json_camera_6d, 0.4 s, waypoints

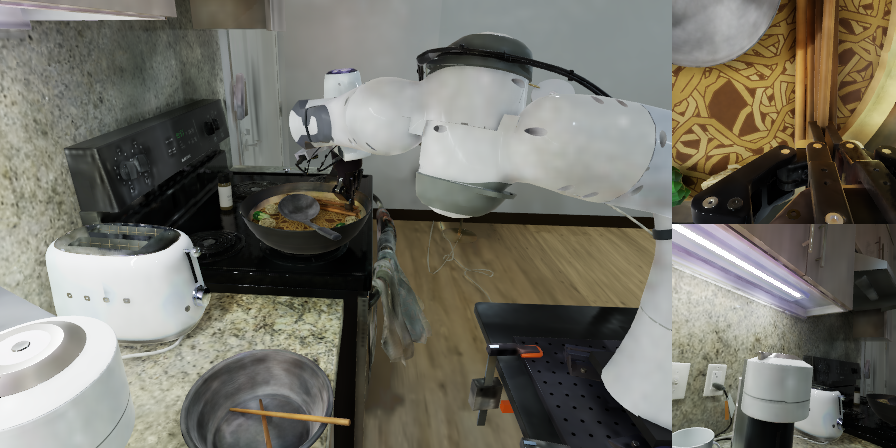R 36 -51 1089, 6 81 59, 47 -54 70, 7. Camera 491, 0 -91 -41
{"arm": {"position": [0.036, -0.051, 1.089], "rotation": [-0.880, -0.231, 0.415, 0.470, -0.543, 0.695], "gripper": 0.007}}

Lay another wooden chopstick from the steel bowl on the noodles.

{"arm": {"position": [0.037, -0.052, 1.089], "rotation": [-0.881, -0.228, 0.415, 0.470, -0.539, 0.699], "gripper": 0.001}}
